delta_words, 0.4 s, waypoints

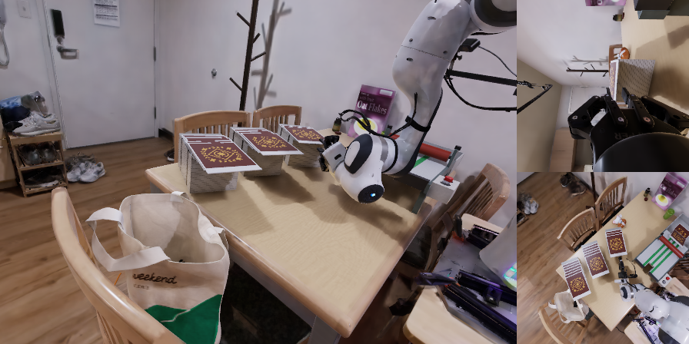R 285 303 956, -18 -2 98, 1 100 2, 31. Camera 439, 7 42 90, 99 -15 0

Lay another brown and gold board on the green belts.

R left 4 down 5 near 2 tipnear 1 ccw 1 close 1
